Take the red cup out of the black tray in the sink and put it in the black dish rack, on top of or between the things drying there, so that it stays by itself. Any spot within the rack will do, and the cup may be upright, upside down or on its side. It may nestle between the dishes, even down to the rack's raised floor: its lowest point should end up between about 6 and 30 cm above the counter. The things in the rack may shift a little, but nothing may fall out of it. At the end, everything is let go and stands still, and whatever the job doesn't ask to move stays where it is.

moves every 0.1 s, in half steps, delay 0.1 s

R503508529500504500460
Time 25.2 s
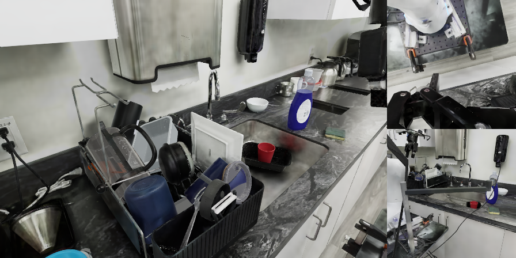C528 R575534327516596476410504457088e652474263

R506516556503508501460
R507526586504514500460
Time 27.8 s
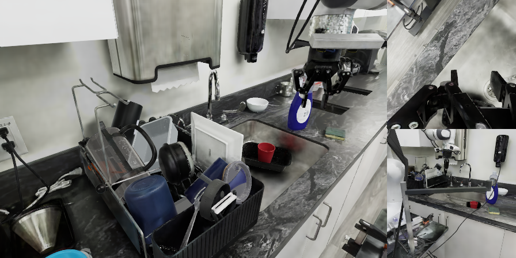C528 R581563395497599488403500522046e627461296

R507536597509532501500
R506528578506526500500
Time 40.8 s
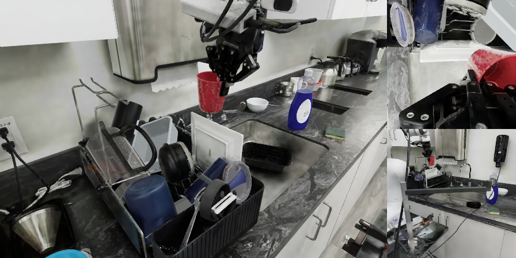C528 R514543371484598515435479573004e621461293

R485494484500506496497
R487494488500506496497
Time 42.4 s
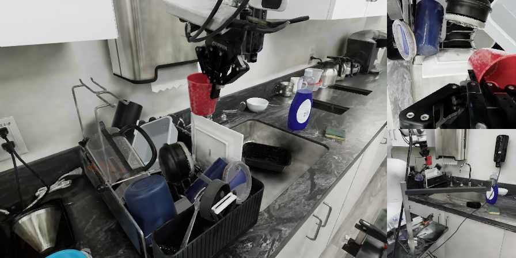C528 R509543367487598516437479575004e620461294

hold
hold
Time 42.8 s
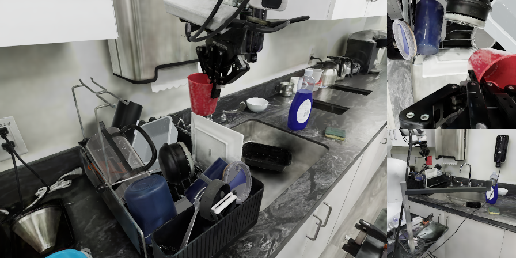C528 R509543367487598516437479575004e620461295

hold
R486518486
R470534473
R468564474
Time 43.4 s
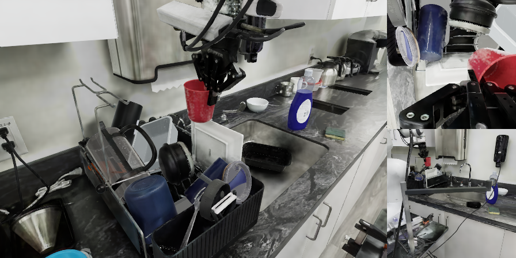C528 R506548363488598515437481575004e617461297

R490586497
R494588500
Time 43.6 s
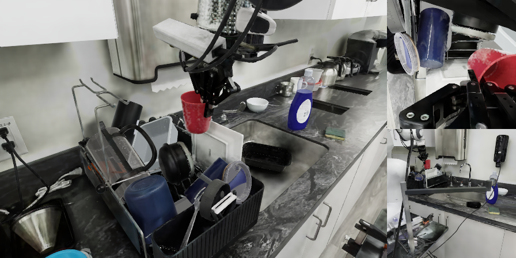C528 R505555363489598514437482576004e615461298

R496574502
R497578499
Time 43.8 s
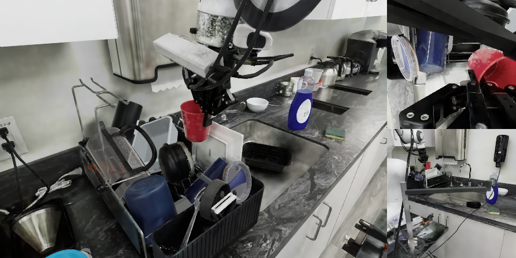C528 R505561363489598514438482576004e613461300

R497574499
R498570501504500505497
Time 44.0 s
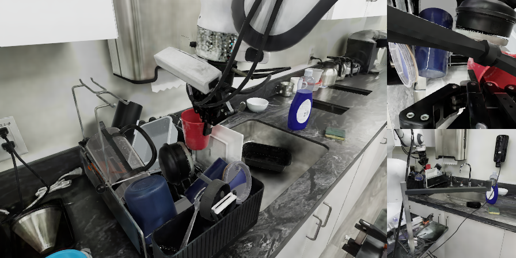C528 R505566363489598514438482576004e612461302

R500552500
R498544501
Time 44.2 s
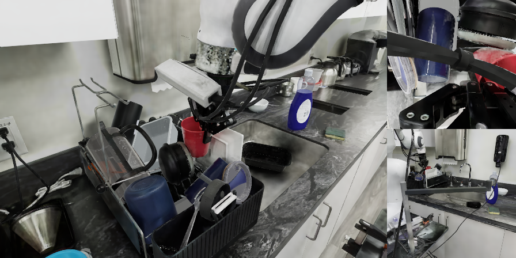C528 R505571363489598514437482576004e610462303

R498538501502500506497
R498534501502500506497
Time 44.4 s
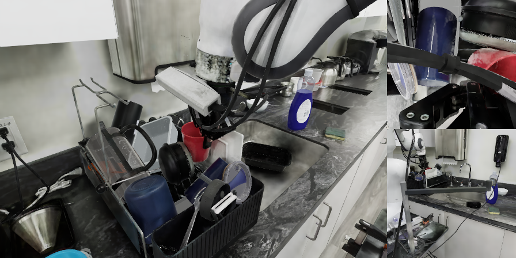C528 R505573363489598514437482576004e609462304

R500532500502500506497
R501528502504500505497
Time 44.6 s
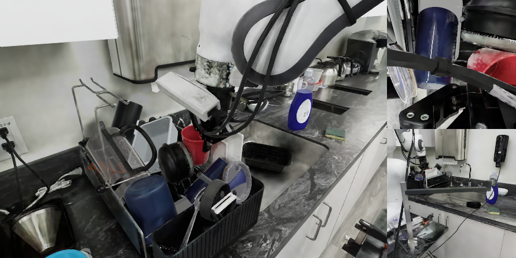C528 R505576363490598514437483576004e609462305

R501522502505500507497
R498522501505500507497
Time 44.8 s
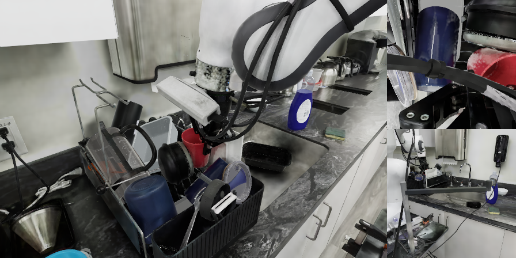C528 R505577363490598514437482576004e608462306

R498522501503500507497
R498524501502500506497
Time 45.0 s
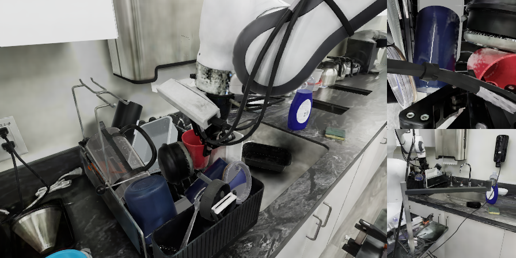C528 R505578363490598515438482576004e608463306

R498520501502500506497
R498514501502500506497
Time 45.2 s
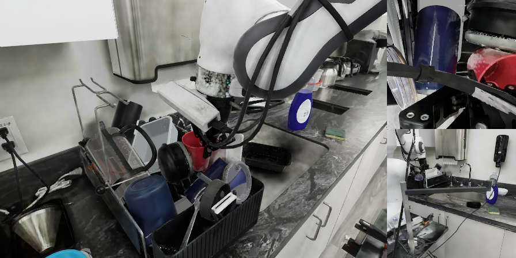C528 R505580363490598515438482576004e607463307

R498508501503500507497
R498504501503498507497
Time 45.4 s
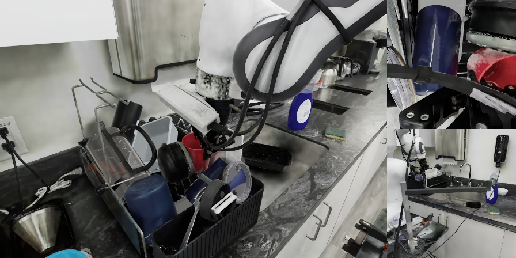C528 R505580363490598514438482576004e607463307

R498504501503498507497
R498504501503498507497
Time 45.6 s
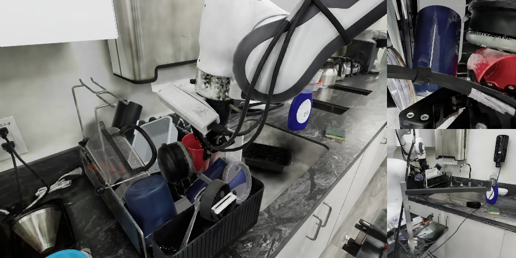C528 R505580363489598515438482576004e607463307

hold
hold
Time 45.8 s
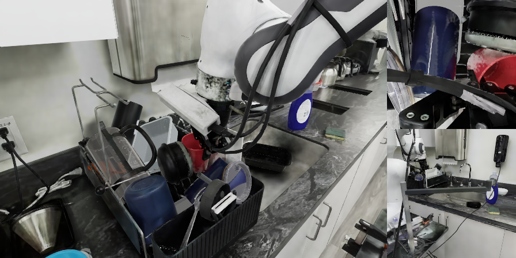C528 R504581363487598515438480576004e607463307

R503498497
R504494498
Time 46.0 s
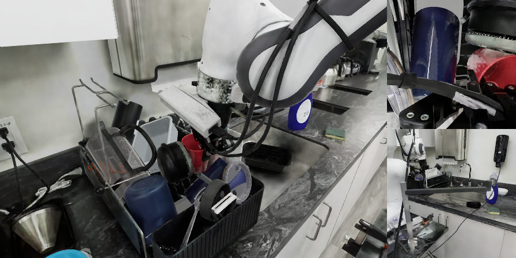C528 R504582363487598515438480576004e607463307

R504494498
R504494498
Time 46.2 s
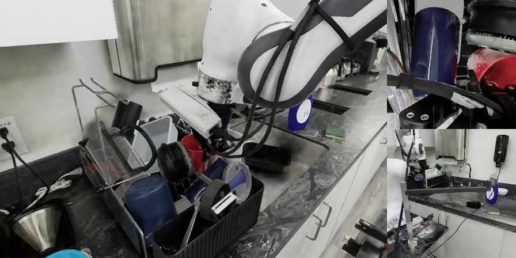C528 R504581363486598516438479576004e607463307

R503496501
R503498501
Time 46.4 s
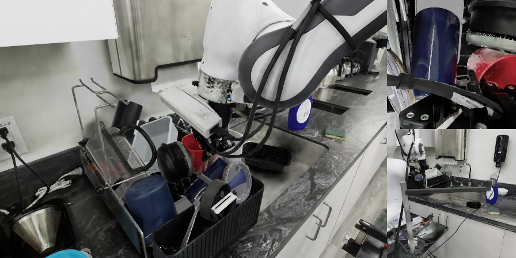C528 R504581363486598516438479576004e607463306

hold
hold
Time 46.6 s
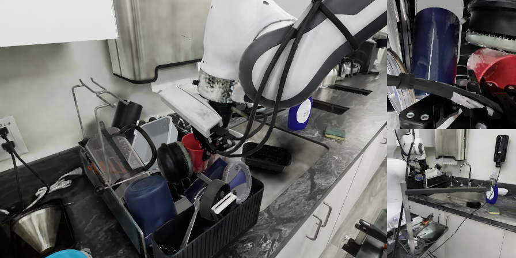C528 R505581363486598516438479575004e607463306

hold
R503500501499500498522
R500500500499500498522
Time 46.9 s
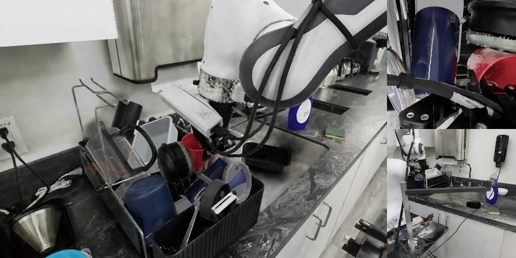C528 R505581363486598516438479575006e607463306

R500500500499500498521
R500500500499500498512
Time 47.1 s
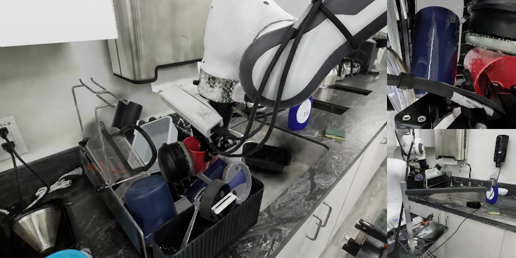C528 R505581363486598516438479575024e607463306

hold
hold
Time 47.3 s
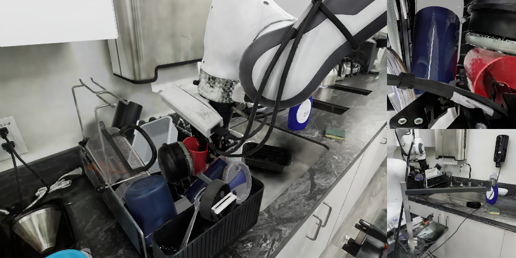C528 R505581363486598516438479575027e607463306

hold
hold
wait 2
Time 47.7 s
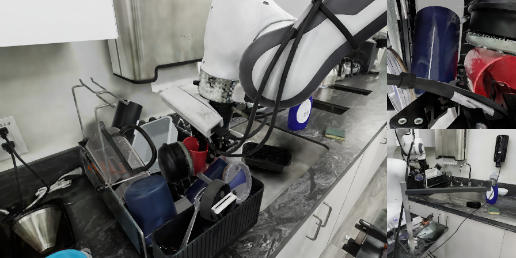C528 R505581363487598516438479575027e607463306

hold
hold
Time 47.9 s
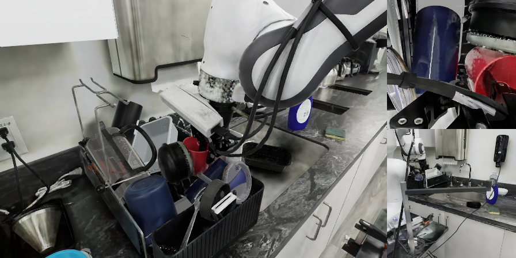C528 R505581363487598516438480575027e607463306

R498476501
R498452501
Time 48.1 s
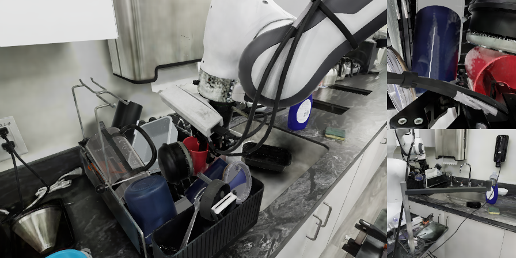C528 R505580363487598516437480575027e608462306

R501414497
R503386492
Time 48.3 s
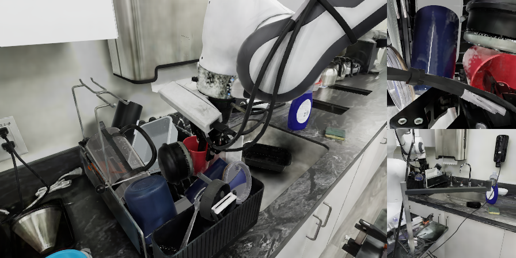C528 R505576363488598516437480575027e609462305

R511368485499502503534
R516364476499502503534
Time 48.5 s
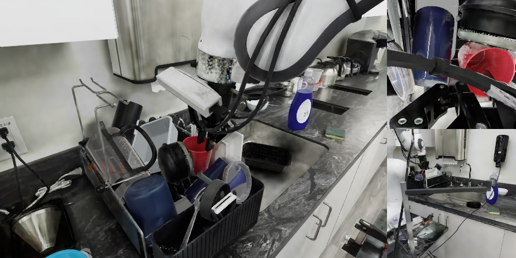C528 R505567363488598516437480575029e612461301

R521384472499500503540
R521406472501500502540
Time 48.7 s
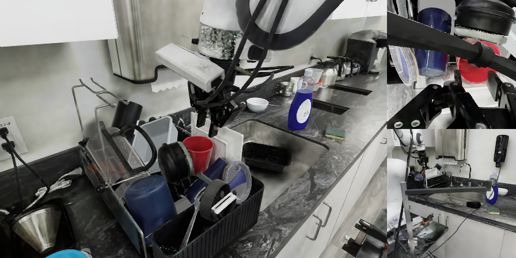C528 R506557362488598516438480576047e616461297

R515446479499500503540
R510476487498500501533
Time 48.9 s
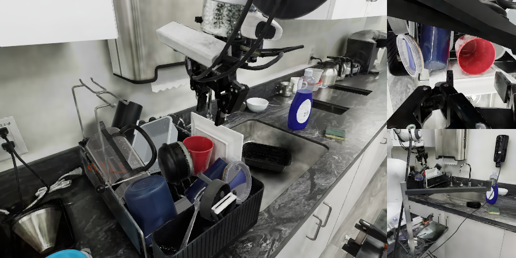C528 R507551360487598517438479575065e619461294

R506496493498500501524
R501506497496500502514
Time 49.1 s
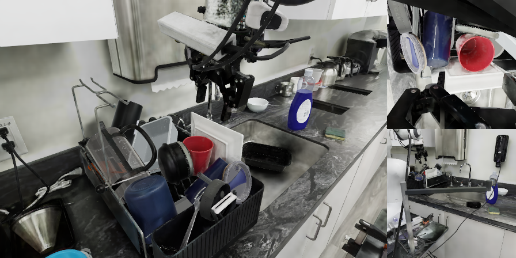C528 R508549359488598517438479575083e620461293

R499506498496500502506
R498506496
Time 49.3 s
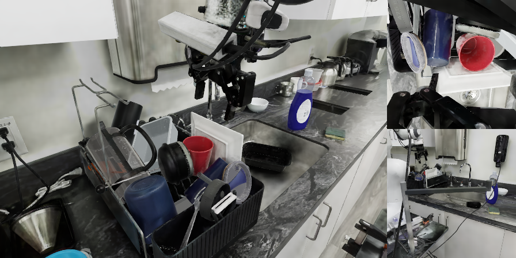C528 R508549359487598516438479575089e620461293

R498506496
R498506496
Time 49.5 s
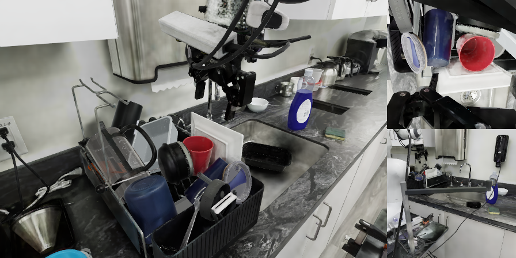C528 R508549359487598516438480575089e620461293

R499506498
R500504500
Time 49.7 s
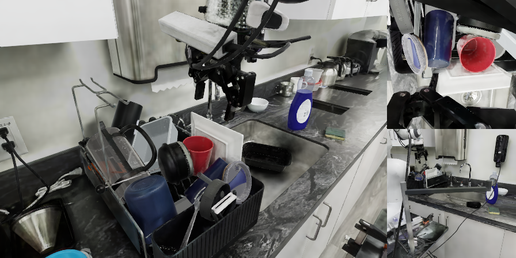C528 R508550359487598515438480576089e620461293

hold
hold
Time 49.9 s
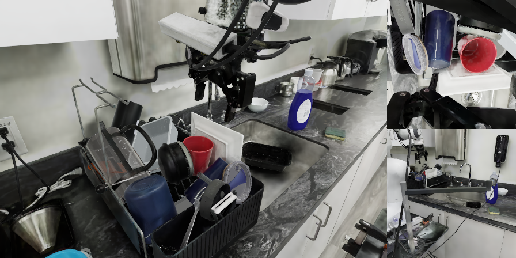C528 R508550359487598515438480576089e620461293

hold
hold
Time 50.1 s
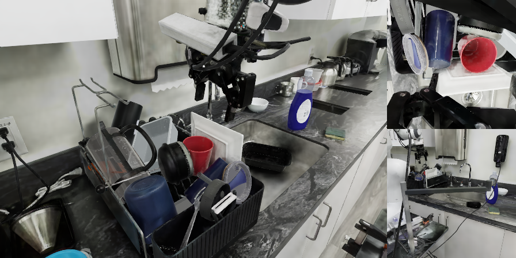C528 R508550359487598515438480576089e620461293

hold
hold
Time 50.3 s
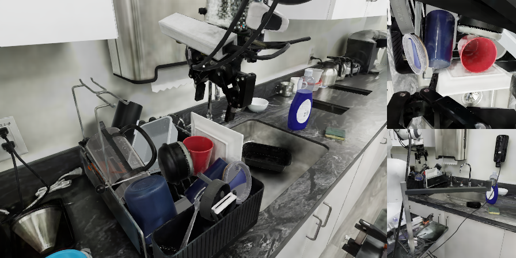C528 R508550359487598515438480576089e620461293

hold
hold
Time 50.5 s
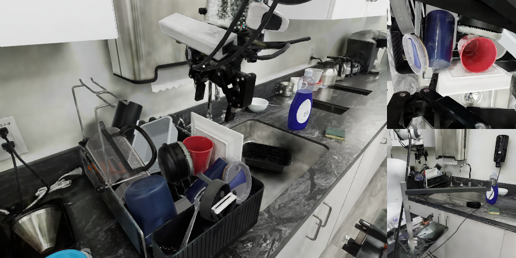C528 R508550359487598515438480576089e620461293

hold
hold
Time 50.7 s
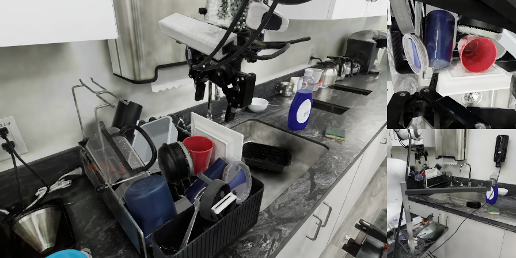C528 R508550359487598515438480576089e620461293

hold
hold
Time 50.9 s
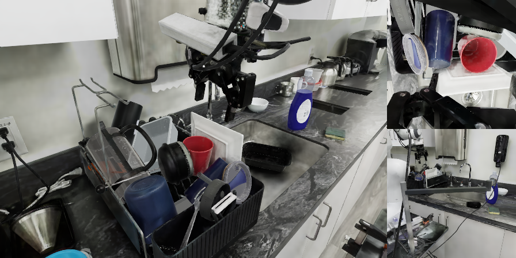C528 R508550359487598515438480576089e620461293

hold
hold
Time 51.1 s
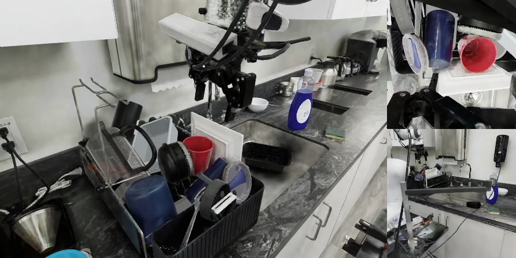C528 R508550359487598515438480576089e620461293

done
